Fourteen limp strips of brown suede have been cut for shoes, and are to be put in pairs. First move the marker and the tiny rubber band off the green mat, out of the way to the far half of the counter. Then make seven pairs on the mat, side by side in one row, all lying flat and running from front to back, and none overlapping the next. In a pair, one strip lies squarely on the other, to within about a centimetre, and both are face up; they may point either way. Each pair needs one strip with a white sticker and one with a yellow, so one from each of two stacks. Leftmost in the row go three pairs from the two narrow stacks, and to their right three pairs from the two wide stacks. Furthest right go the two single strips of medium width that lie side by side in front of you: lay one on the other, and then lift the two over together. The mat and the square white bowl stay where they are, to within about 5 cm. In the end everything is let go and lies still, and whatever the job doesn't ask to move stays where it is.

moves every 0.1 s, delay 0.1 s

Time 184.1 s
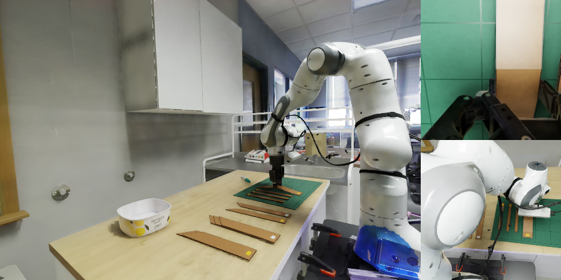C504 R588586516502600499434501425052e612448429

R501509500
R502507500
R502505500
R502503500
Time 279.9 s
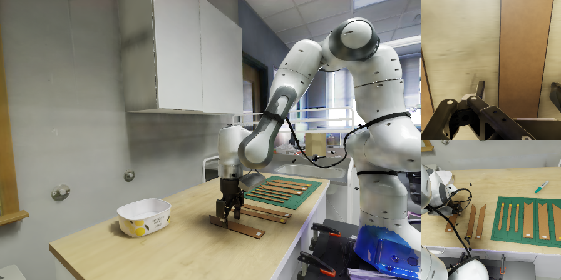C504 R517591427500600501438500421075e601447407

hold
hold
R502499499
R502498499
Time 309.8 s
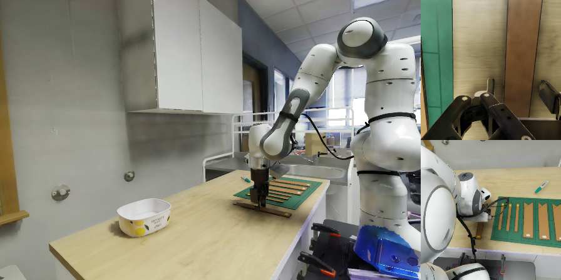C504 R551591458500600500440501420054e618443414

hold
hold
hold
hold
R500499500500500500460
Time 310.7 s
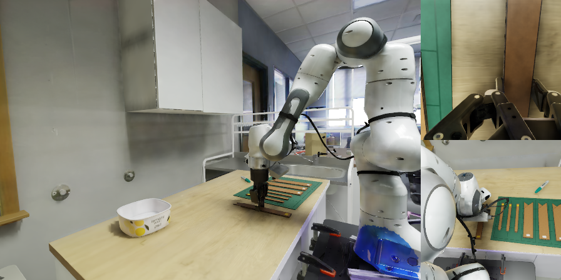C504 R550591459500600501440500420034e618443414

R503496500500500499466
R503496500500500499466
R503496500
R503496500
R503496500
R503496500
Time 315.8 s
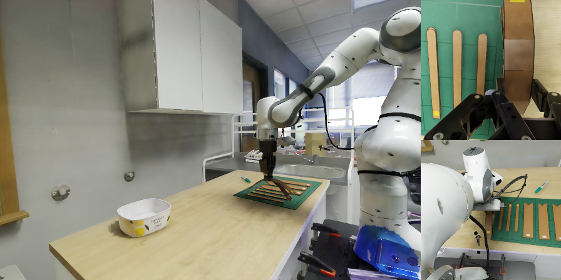C504 R563562470501600501440501420034e647443406

R498501498
hold
hold
hold
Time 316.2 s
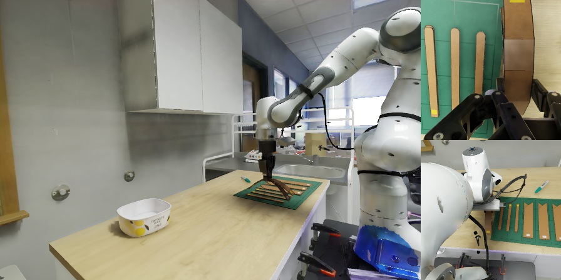C504 R563563470501600501440501420034e647443406

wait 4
R509501512
R518501524500501500490
R523500532
R528499540
R530497546502500499490
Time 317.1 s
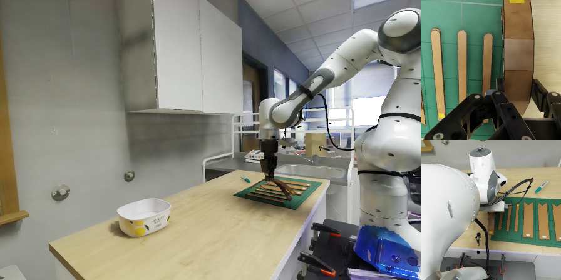C504 R566563474499600499438499421034e647443407

R530497548
R531498549502499498490
R532498550502499497490
R532498549502499497490
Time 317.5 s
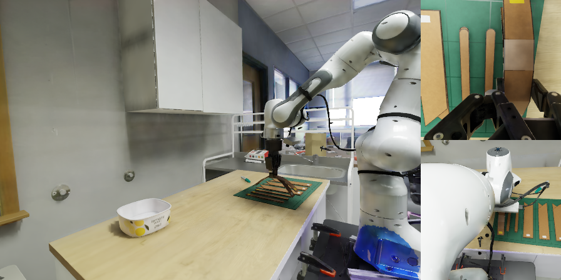C504 R574563485498600499437498422034e647443408

R532498549502499497490
R532498549502499497490
R531498548501499497490
R530498548
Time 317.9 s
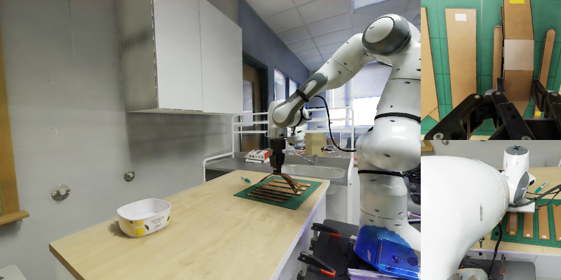C504 R583563497498600500437499423034e644443411

R530498548
R529498547501499498490
R530499548
R531499548501500498490
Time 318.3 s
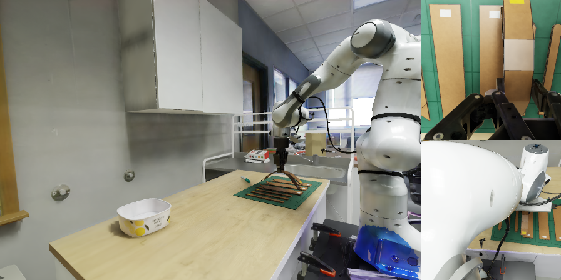C504 R591563509498600500436499423034e639443415

R531499548
R531499548500500497490
R531499549500499497490
R531499547500499496490
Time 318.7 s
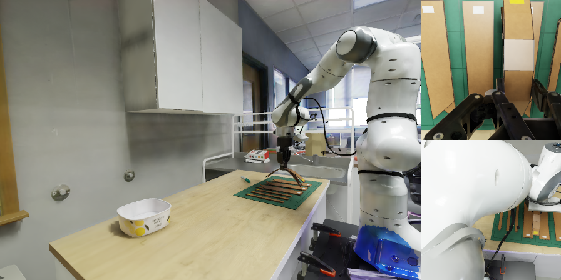C504 R599563521497600501435499424034e631443420

R532500547499499496490
R532500546499499496490
R531500544498499496490
R532500544498498496490
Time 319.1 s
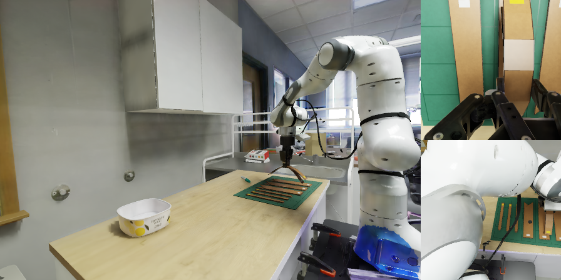C504 R607562534498600503434501425034e621445426

R531500544497498497490
R529500543497498497490
R528502544497498498490
R528503544497498498490
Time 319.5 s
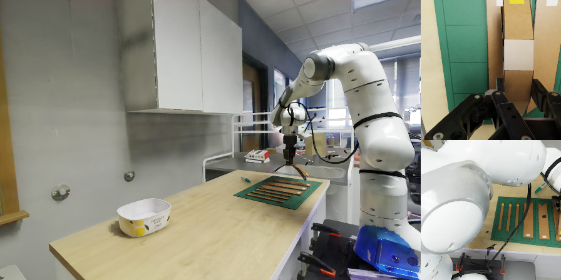C504 R616562545499600504434502425034e613450434

R527505543496498499490
R524514539496498499490
R521523536496498499490
R513536525497497500490
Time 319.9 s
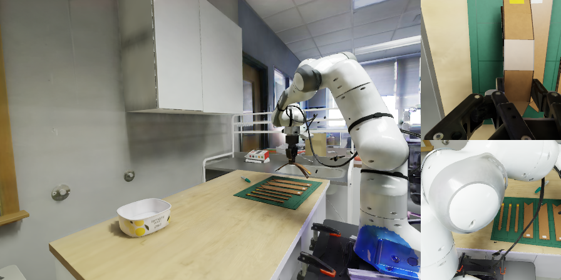C504 R624563556500600503434503425034e608456444

R507544516497497500490
R502544509497498500490
R501533508
R500527507
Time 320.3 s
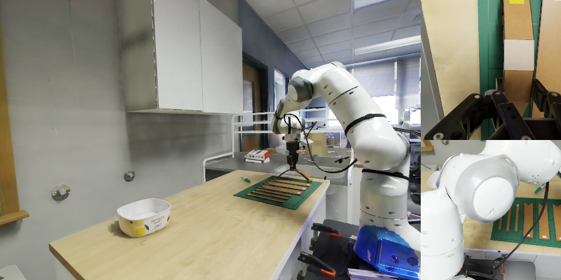C504 R627575560501600501434501425034e606463452

R500521507
R501519506
R501514506
R501513505
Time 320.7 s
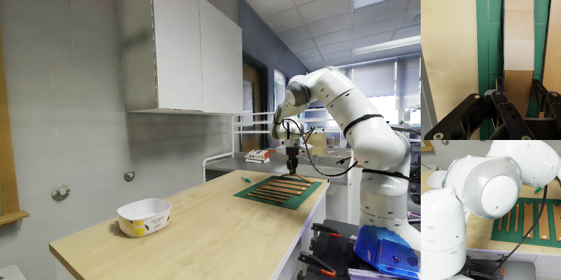C504 R627582560502600500434502425034e604466455

R500511505
R500511505
R500512505
R500509505
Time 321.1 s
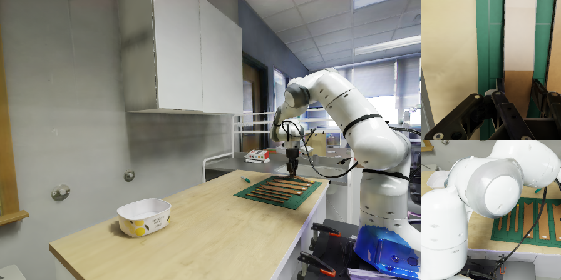C504 R627585560502600500434502425034e604467456

R500510505
R500510505
R500508505
R500506504
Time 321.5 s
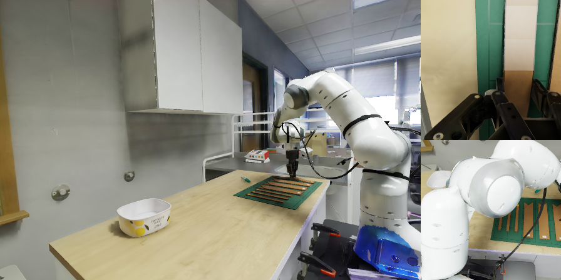C504 R627587560502600500434502425034e603468457

R500504504
R500502505
R500502505
R500502504
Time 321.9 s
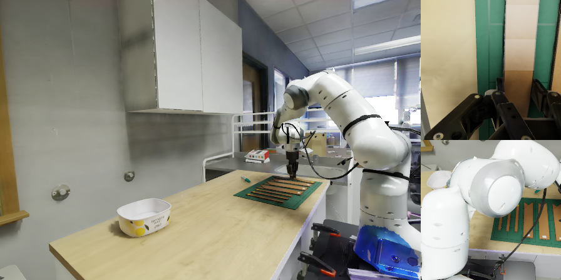C504 R627588561502600500434502425034e603469457

R500502504
R500501503
hold
hold
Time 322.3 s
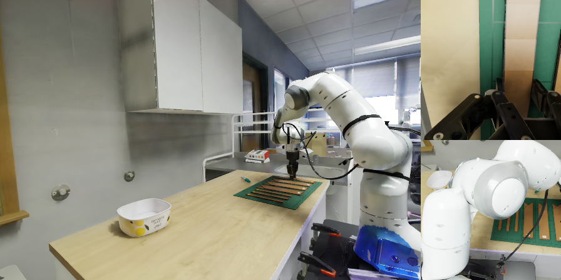C504 R627588562501600500435501424034e605469458

hold
hold
hold
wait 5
R500500498500500500514
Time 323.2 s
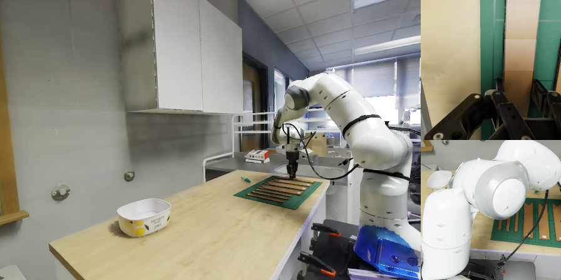C504 R627588562501600501435501424034e605469458

R500500498500500500513
R500500498500500500513
R500500498500500500508
hold
